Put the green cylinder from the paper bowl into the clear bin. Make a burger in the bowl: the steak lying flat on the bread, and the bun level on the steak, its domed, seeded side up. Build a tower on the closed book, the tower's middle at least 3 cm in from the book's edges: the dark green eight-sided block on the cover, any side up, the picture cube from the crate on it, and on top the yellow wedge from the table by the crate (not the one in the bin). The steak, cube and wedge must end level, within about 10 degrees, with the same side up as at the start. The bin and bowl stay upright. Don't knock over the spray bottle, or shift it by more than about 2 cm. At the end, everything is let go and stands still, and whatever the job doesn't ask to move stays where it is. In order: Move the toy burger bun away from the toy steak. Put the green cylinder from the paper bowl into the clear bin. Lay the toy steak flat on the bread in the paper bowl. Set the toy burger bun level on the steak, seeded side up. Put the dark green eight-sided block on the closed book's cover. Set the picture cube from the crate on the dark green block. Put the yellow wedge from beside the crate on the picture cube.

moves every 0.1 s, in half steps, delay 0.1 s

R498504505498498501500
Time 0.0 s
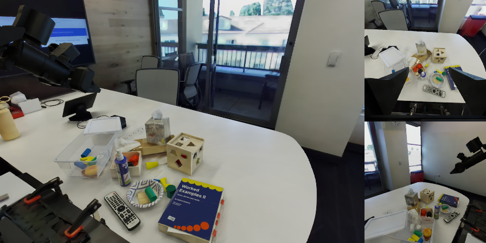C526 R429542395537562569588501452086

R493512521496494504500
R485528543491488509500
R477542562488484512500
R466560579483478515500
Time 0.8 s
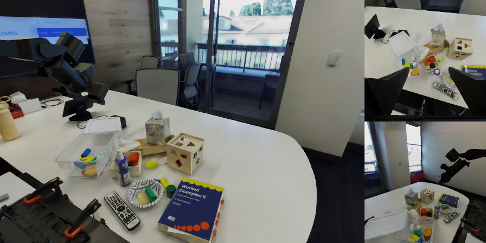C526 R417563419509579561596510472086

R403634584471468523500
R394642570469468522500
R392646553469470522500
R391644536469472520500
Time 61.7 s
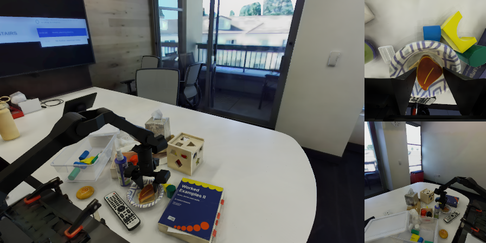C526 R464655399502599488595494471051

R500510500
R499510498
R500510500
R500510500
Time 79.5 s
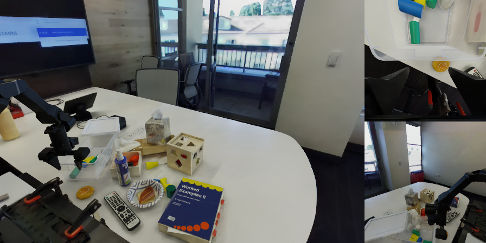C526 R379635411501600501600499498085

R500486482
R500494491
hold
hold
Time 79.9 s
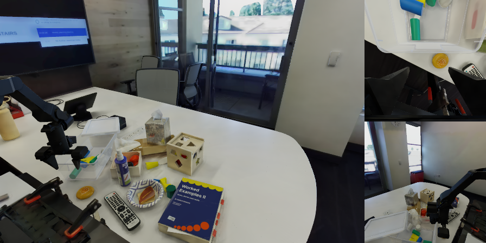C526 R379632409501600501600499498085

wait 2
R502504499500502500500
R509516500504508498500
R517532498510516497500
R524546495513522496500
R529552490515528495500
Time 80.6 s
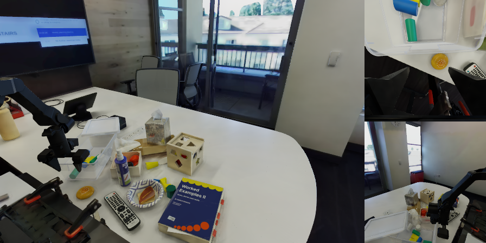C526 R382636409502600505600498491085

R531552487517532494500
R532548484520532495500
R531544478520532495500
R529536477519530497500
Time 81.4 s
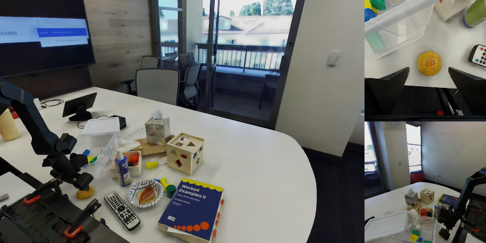C526 R393651402513596525589500454085

hold
hold
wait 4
R500518500
R498554501
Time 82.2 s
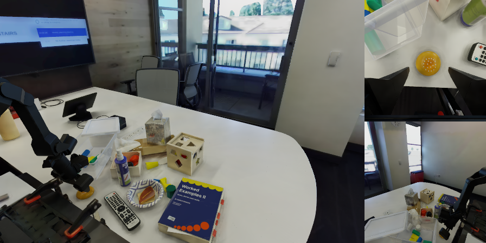C526 R393651402514596525588500453085

R500562500
R500534500
R501508502
hold
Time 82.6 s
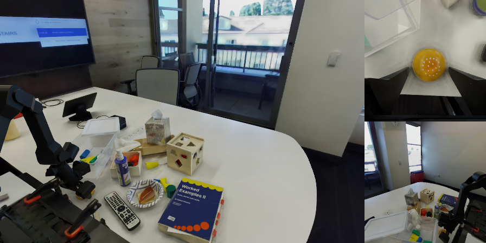C526 R393660402514596525588500453085

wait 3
R502500499500500500495
R500500500502500499495
R500500500500500500490
R499502498500500500490
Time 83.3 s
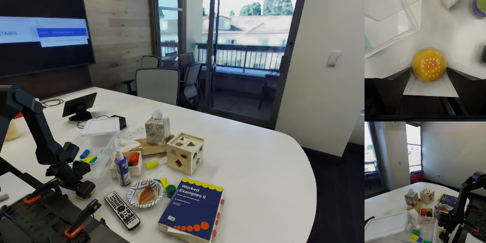C526 R393660402514596525588500453077

R501500502500500500490
R500500500500500500490
R501500497500500500495
R499500498500500500490
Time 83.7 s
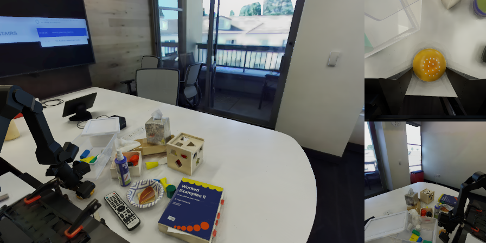C526 R393660402513596525588500453068

R500500500500500500490
R500500500500500500495
R500500500500500500490
R500500500500500500495
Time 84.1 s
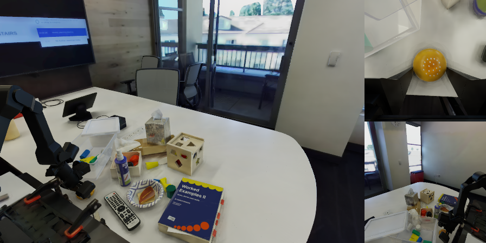C526 R393660402513596525588500453067

R501500502500500500495
R500488500500500500495
R500476500500500500505
R500470500
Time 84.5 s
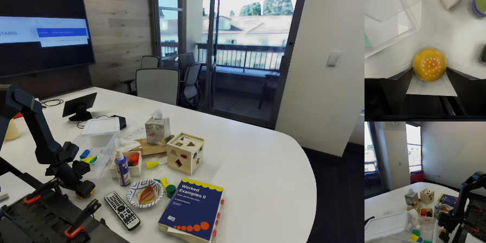C526 R393659402513596525588500453067

R500470500
R500468500
R502470499
R500470500
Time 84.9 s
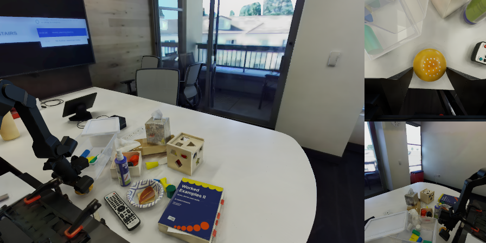C526 R393653402513596525588500453067

R500476500
R501488497
hold
hold
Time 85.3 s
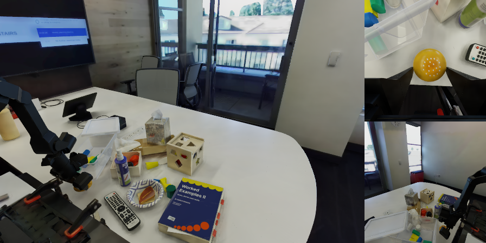C526 R393649402513596525588500453067

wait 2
R513494503502506499500
R547482506502522499500
R596462509503542501500
R639442501504560500500
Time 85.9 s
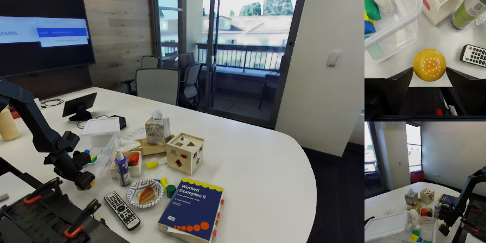C526 R399646402516596524583500445067

R665428486505572497500
R676420463505578497500
R668418444505576497500
R645424433505566497500
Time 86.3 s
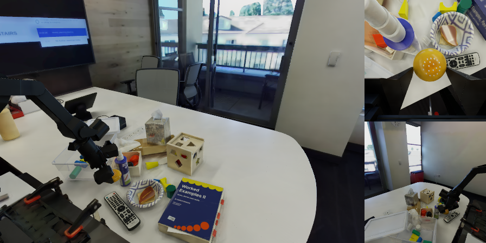C526 R432632397527595516547502412067

R609438435505552497500
R565462455504532498500
R527484482502514499500
R504496500
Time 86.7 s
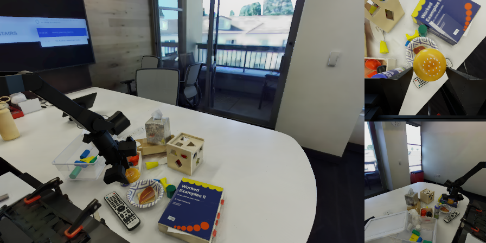C526 R451622386533594509518504402067

hold
hold
hold
R507508505
R520532523498500501500
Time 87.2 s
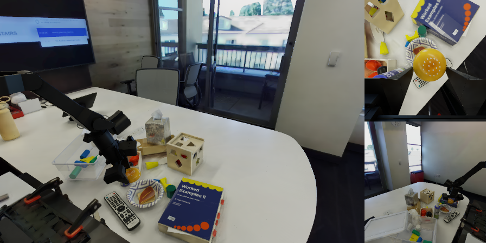C526 R451622386533594509517504402067

R532566538496500504500
R543592546494500505500
R543604541494500505500
R532598533496500504500
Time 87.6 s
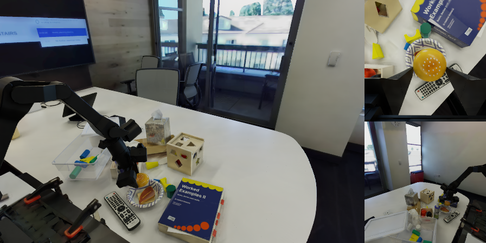C526 R457633392531595507516502401067

R518568518
R506530508
R501506502
hold
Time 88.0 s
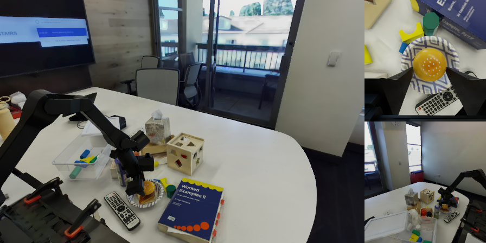C526 R461647397528596505516500401067

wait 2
R500506500
R500512500
R500514500
R500514500
R500512500
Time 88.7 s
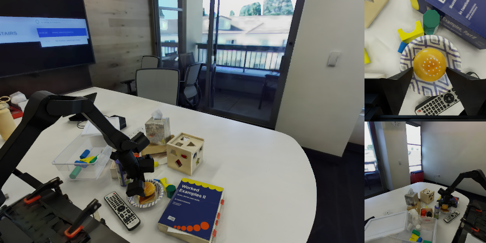C526 R461649397529596505516500401067

R500510500
R500510500
R500510500
R501508502
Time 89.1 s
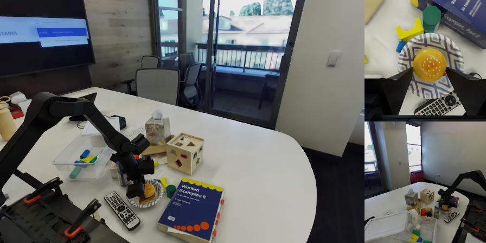C526 R461651397528596505516500401067

R501510502
R501510502
R500510500
R499510498
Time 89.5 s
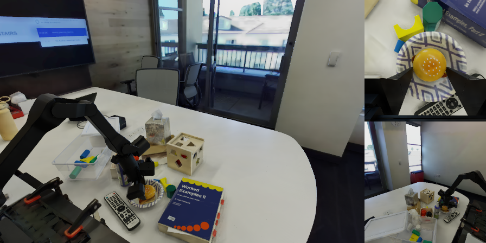C526 R461653397528596505516500401067

R500510500
R498508501
R498504501
hold
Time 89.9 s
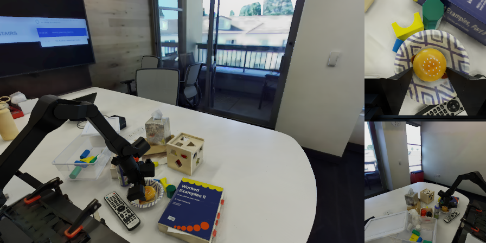C526 R461655397528596505516500401067

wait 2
R499502498498500501514
R500500500500500500514
R501500502500500500509
hold
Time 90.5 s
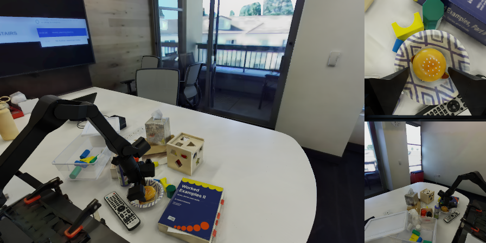C526 R461655397528596505516500401081

hold
hold
hold
R496490497
R492478497
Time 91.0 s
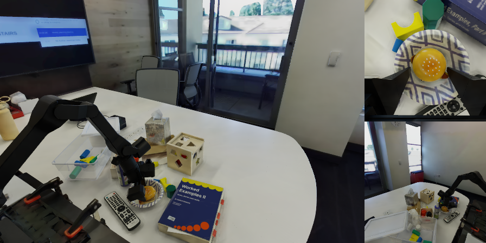C526 R461655397528596504516500401079

R492470497
R493474499
R494478501500500500474
R495482498500500500474
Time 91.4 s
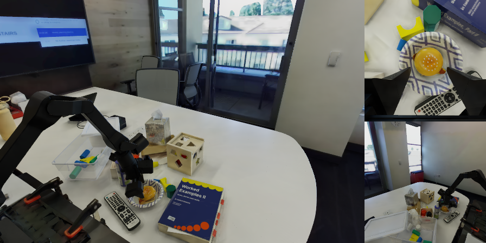C526 R459650396528596505517500401073

R496488497500500500486
R498494501500500500507
hold
hold
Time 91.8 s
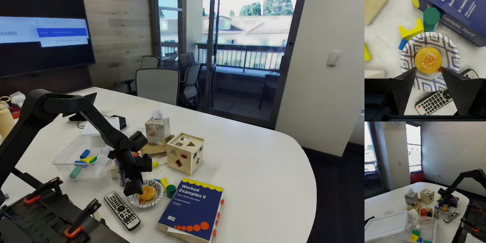C526 R459648396528596504517500401052

hold
hold
R505500502
R514498506501508502500
R527494514502516504500
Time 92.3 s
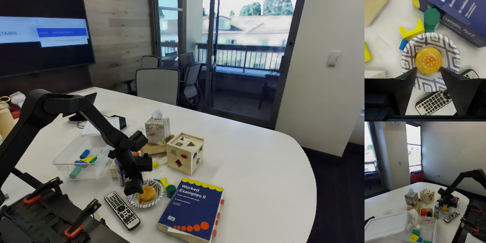C526 R459648397528596504516500401051

R540490518503524505500
R550488520503530505500
R558482518504534507500
R562480516504538507500
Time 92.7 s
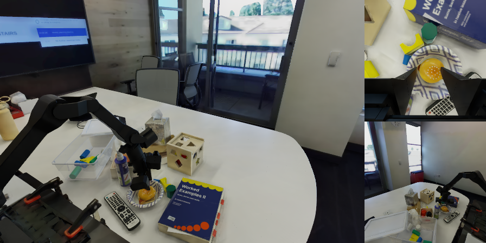C526 R468646400525597501499501400051

R561478510504540507500
R559476507504542507500
R555476499504540507500
R548476494504538507500
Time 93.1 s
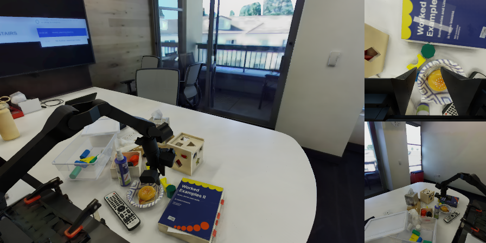C526 R480642402520598497471503404051

R539478492503534505500
R531482491503528505500
R521486492502520504500
R512492492501512502500
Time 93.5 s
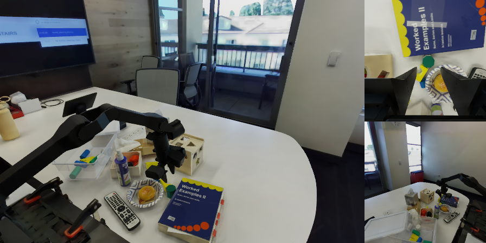C526 R487638400516599494452503412051

R504498496
hold
hold
hold
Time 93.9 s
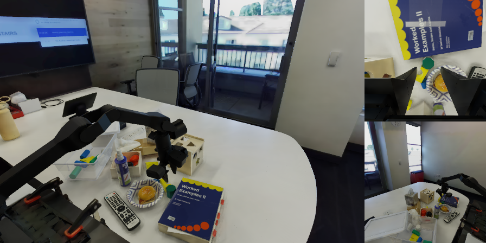C526 R489637399515599494448503415051

hold
R502540504
R502614504496500502500
R500636500
R499578498
R502516499
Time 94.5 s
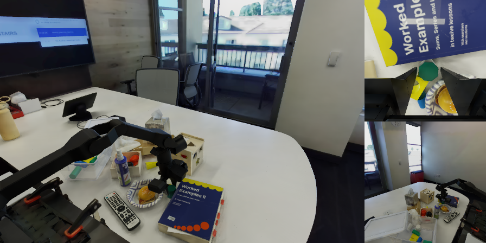C526 R488656399513599492448500415051

R504494503
hold
hold
R499500498499502503494
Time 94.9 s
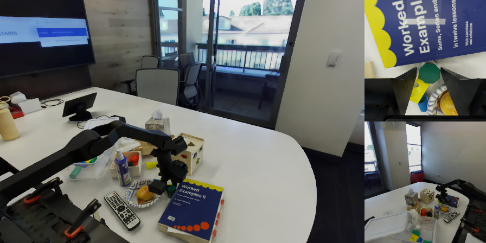C526 R489656399514599493448501415051

R500500500500502500494
R500498500500500500488
R497504499500500500488
R502500499500500500488
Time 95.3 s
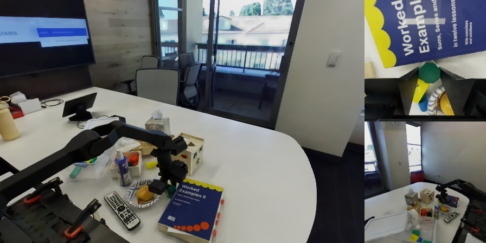C526 R488656399514599492447501415039

R502500499500500500488
R500500500500500500488
R497502499498500501494
R499502498500500500488
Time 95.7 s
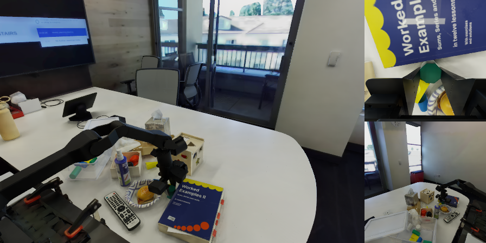C526 R488656399514599492447501415034

R501498502500500500494
R500500500500500500494
R501486502500500500494
R502476499500500500504
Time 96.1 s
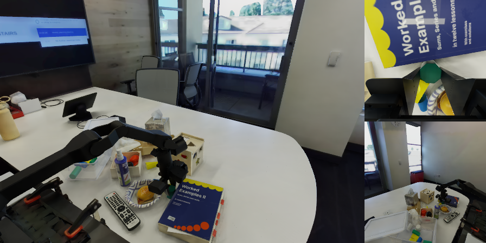C526 R488656399514599492447501415034

R500468500
R500468500
R500468500
R499470498
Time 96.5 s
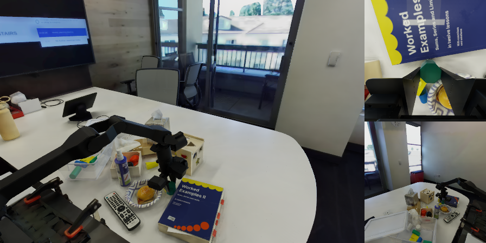C526 R488651399514599492447501415034

R500468500
R500476500
R500488500
R500496500
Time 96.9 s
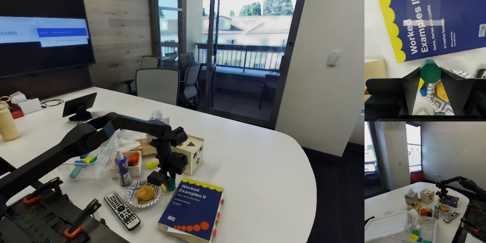C526 R488646399514599492447501415034

hold
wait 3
R503496496
R509490482500492500500
R518484464501484502500
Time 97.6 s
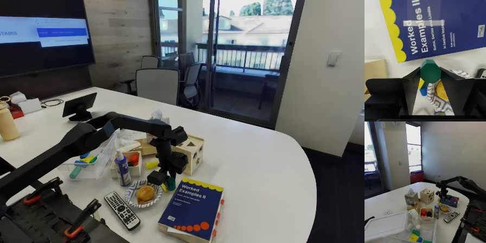C526 R488645399514599492447501415034

R523480446499478503500
R524474435501472502500
R521470425500468500500
R519470421500468500500
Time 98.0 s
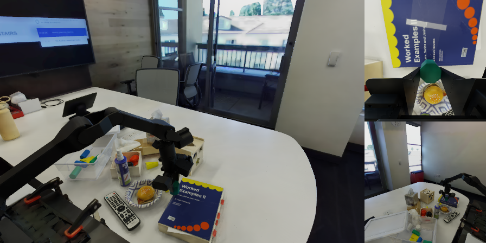C526 R493640388514599495462500407034

R515470421500470500500
R508474425500470500500
R503478434499474498500
R498486450499478498500
